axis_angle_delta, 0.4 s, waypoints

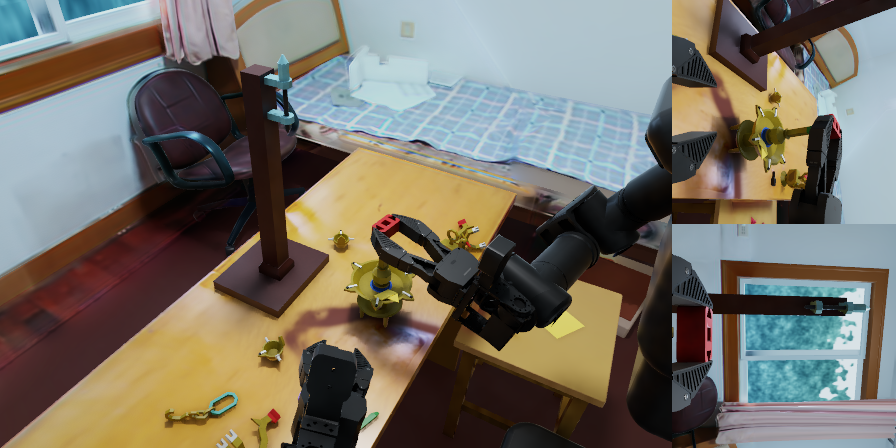R 452 -31 220, 97 -14 18, -14 -99 -1, 50. L 397 209 163, 44 -82 -38, -90 -39 -19, 43. Camera 149 592 760, 43 -66 -61, -84 -55 0

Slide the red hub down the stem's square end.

right position: -0.1 0.1 -1.0; rotation: -0.24 -0.42 0.87 0.1; gripper: 4.7
left position: 0.0 0.0 0.0; gripper: 4.3
